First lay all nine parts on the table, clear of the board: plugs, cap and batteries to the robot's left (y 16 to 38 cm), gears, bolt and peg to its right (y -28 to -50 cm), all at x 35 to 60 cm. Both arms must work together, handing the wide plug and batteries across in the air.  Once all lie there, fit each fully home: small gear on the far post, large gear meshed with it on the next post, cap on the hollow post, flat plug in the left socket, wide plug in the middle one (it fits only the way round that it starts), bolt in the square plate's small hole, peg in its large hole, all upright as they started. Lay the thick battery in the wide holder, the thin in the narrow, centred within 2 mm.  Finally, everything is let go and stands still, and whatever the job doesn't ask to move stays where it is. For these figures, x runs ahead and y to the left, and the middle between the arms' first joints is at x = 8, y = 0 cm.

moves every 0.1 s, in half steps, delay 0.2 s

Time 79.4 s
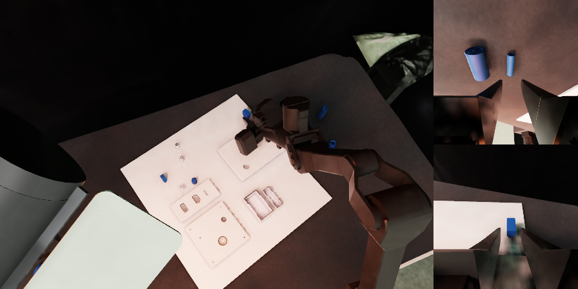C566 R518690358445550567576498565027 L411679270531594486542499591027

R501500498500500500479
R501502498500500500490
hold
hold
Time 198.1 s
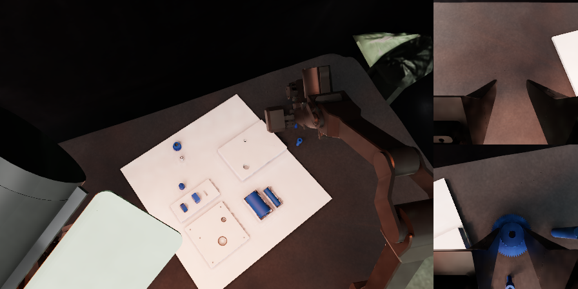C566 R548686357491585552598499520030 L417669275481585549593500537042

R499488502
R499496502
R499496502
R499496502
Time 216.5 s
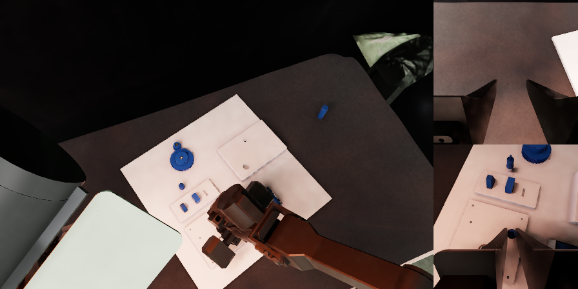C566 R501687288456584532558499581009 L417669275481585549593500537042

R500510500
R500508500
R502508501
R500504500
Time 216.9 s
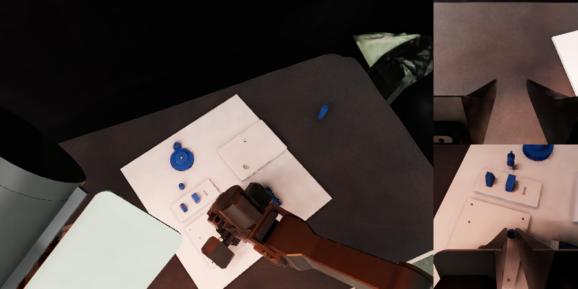C566 R501689288457584532558498582009 L417669275481585549593500537042

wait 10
R500500500
R499498502
R499496502500500500514
R499498502500500500514
R500500500500500500510
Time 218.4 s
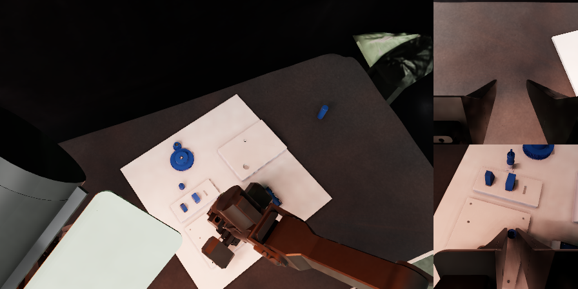C566 R501689288457584532558499581011 L418669275481585549593500537042

hold
hold
hold
hold
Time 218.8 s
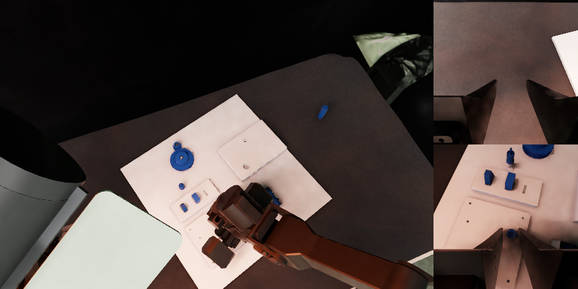C566 R501689288457584532558499581021 L418669275481585549593500537042

hold
R500492500
R501486498
R500484500
R500486500
R500482500500500500511
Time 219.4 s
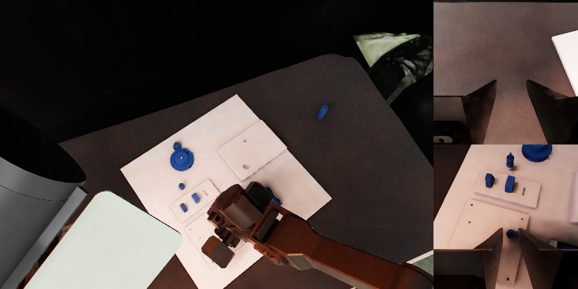C566 R501688288457584532558499581021 L417669275481585549593500537042

R501480498500500500511
R500488500500500500506
R500496500
hold
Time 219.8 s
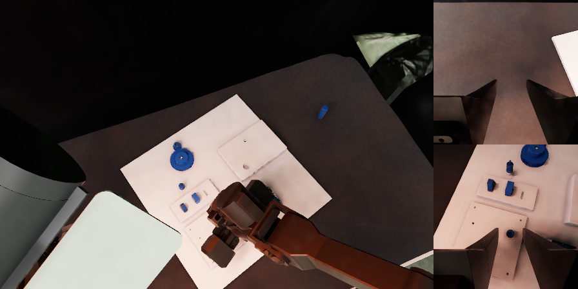C566 R501684288457584532558499581033 L417669275481585549593500537042

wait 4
R501498509500502500500
R507496534500510500500
R517490570500522500500
R531486603500532500500
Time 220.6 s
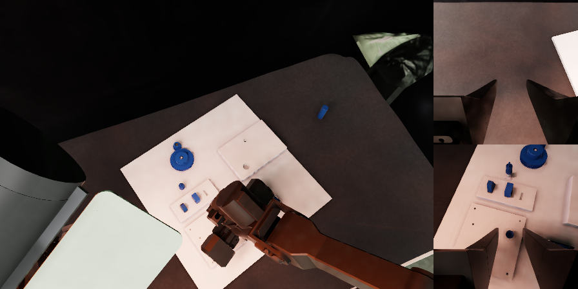C566 R501684289457584533559499581033 L417669275481585549593500537042

R549484628500538500500
R572486647500544500500
R596488658500550500500
R621490660500552500500
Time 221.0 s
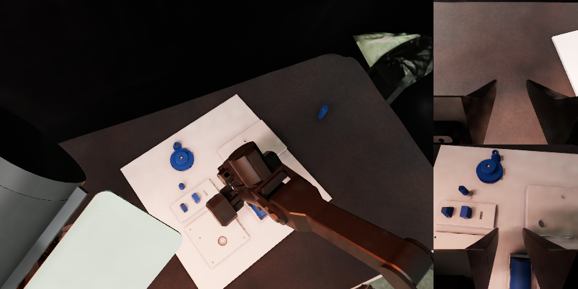C566 R509681311466584542576499565033 L418669275481585549593500537042

R642492649498552499500
R658496635498550499500
R664496616500548500500
R660500592500542500500
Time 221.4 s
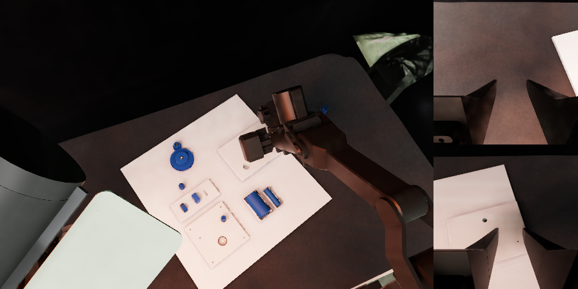C566 R533679342482584551594499534033 L418669275481585549593500537042

R642502566500536500500
R608504543500526500500
R566504524500516500500
R524502509
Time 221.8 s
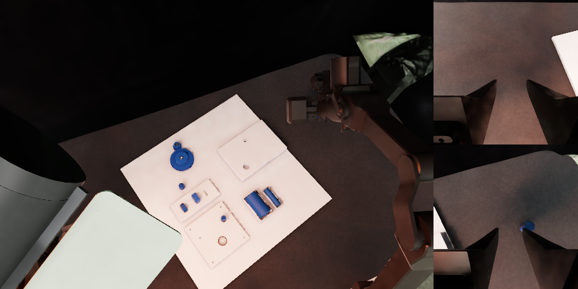C566 R563679359497584554600499507033 L418669275481585549593500537042

hold
hold
hold
hold
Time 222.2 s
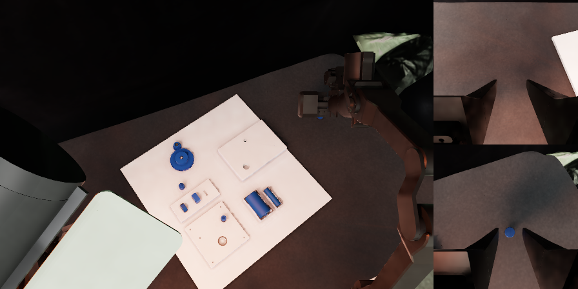C566 R569680361500584554600499503033 L418669275481585549593500537042

hold
R500512500
R501520503
R499526502
R499526502
R497526501
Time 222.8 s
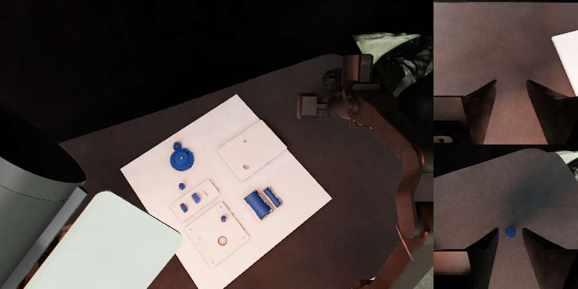C566 R569682361500585553600499503033 L418669275481585549593500537042

R499526502
R499516502
R500512500
R498512499
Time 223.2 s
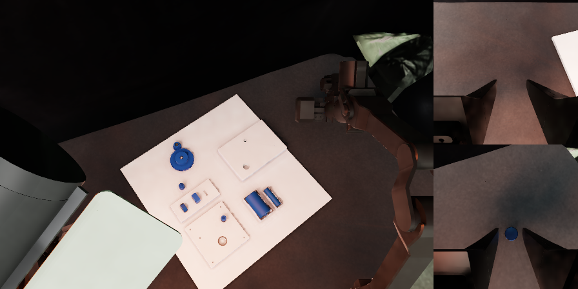C566 R569687361500585553600499502033 L418669275481585549593500537042

R498510499
hold
R500500500500500500475
R500498500500500500475
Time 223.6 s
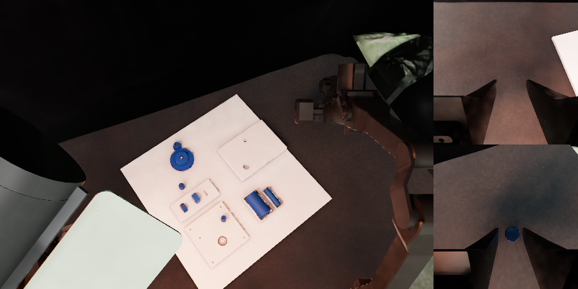C566 R569689361500585553600499502033 L418669275481585549593500537042

R500500500500500500489
hold
hold
hold
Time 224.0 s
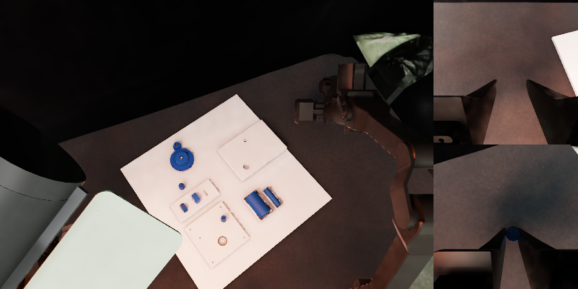C566 R569689361500585553600499502013 L417669275481585549593500537042

R500496500500500500504
R500494500
R501484498
R501474498
R500468500
R502470501
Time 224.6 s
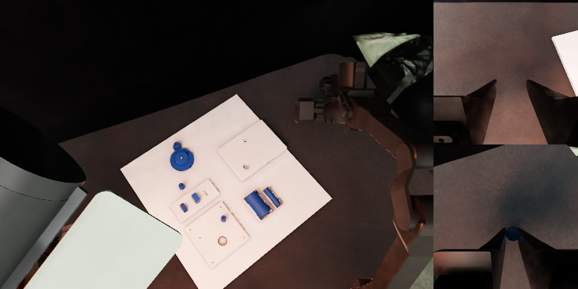C566 R569687361500585553600499503013 L417669275481585549593500537042

R500470500
R499472502
R502482501
R500492500
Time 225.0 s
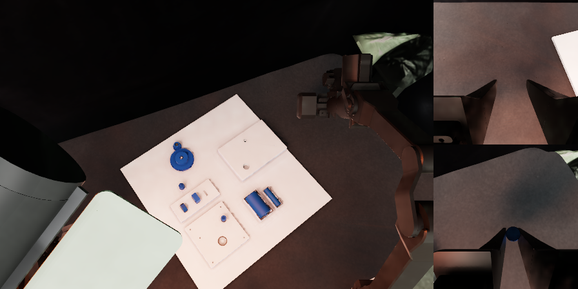C566 R569681361500585553600499503013 L417669275481585549593500537042

hold
hold
R489498496500496500500
R455496484500488500500
R413492464500478500500
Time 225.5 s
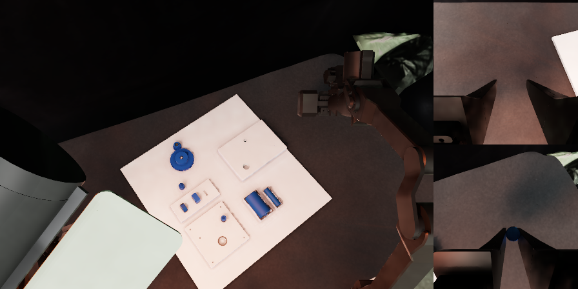C566 R568680361500585553600499503013 L417669275481585549593500537042

R372490441500468500500
R347488417500460500500
R336490390500454500500
R334492364500448500500
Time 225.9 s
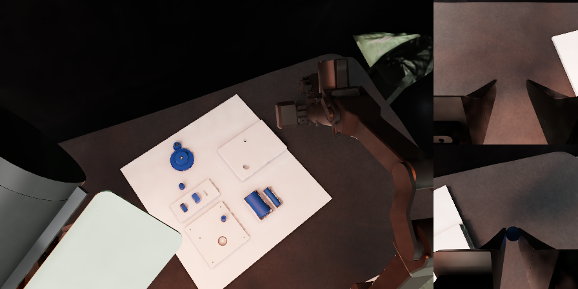C566 R549678352491585553598499519013 L417669275481585549593500537042

R346496343500446500500
R364500330500444500500
R390506322501444498500
R418510326501448498500
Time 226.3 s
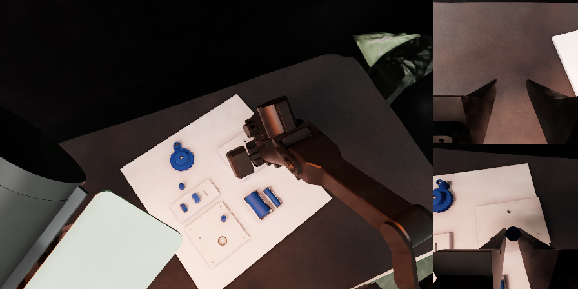C566 R518676324472585546585499553013 L418669275481585549593500537042

R442510337500452500500
R465514356500456500500
R481514381500464500500
R491512414500472500500
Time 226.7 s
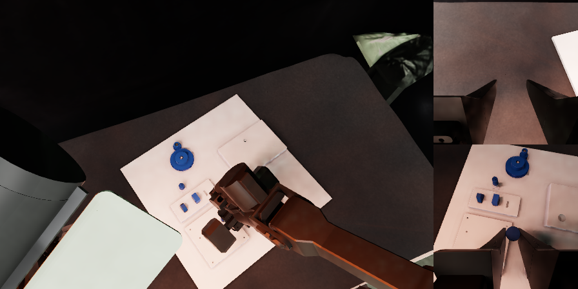C566 R502677290458585533561499579013 L418669275481585549593500537042

R497508450500484500500
R499504480500494500500
hold
hold
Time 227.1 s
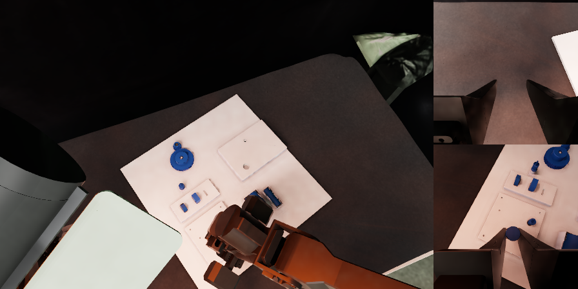C566 R501679275454585526547499588013 L418669275481585549593500537042

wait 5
R500506500
R500514500
R500514500
R502514501
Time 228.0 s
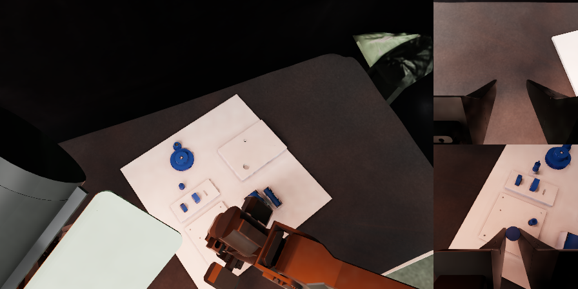C566 R500680275453584526547499588013 L417669275481585549593500537042

R503516499
R502516501
R499510502
R502510501
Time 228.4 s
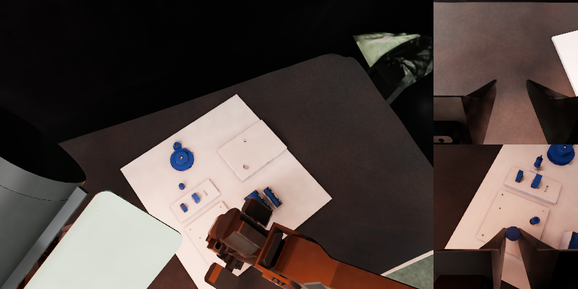C566 R501683275453584526547499588013 L417669275481585549593500537042

R503510497
R503508499
R503506499
R501504498
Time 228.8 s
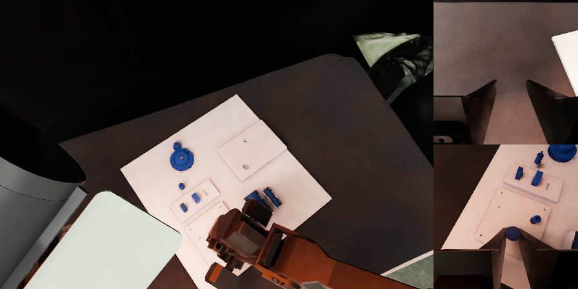C566 R501684275453584526547499588013 L417669275481585549593500537042

R502504501
R501504503
R502504501
R499506496
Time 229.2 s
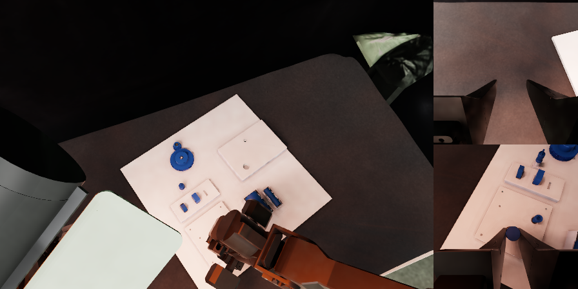C566 R501685275453584526547499588013 L417669275481585549593500537042

R501504498
R501502503
R501502503
R501504498
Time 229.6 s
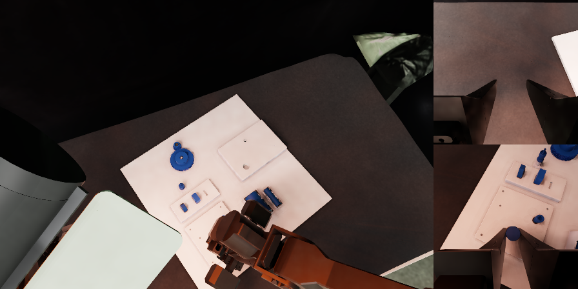C566 R501685275453584526547499588013 L417669275481585549593500537042

R500506500
R502510501
R500512500
R500510500
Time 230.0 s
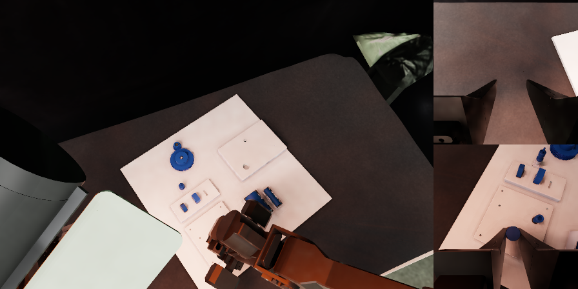C566 R501686275453584526547499588013 L417669275481585549593500537042

R500506500
hold
hold
hold
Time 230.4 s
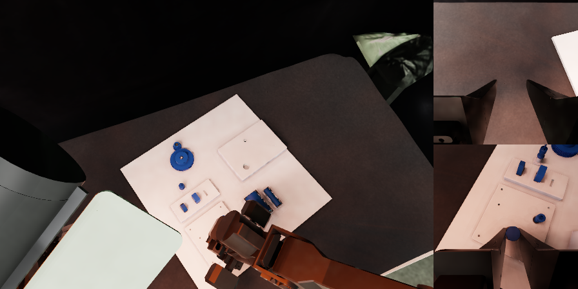C566 R501688275453585526547499588013 L417669275481585549593500537042

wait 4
R500498500
R499498502500500500514
R500498500500500500514
R500498500500500500510
hold
hold
hold
